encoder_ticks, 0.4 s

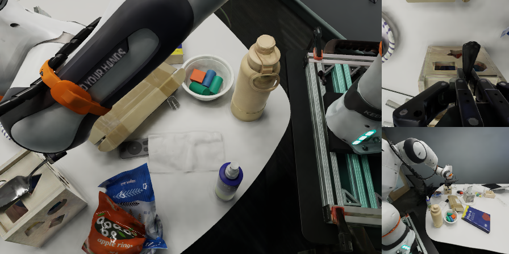R joints 22 36 -8 -95 17 138 -49, 694 209 163, 12 16 -98, -79 62 0, 11. Camera 385 403 727, 4 -46 -89, -99 -10 0
2300,2453,1956,972,2241,3623,1492,11

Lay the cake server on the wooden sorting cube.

2298,2480,1967,988,2257,3651,1486,0
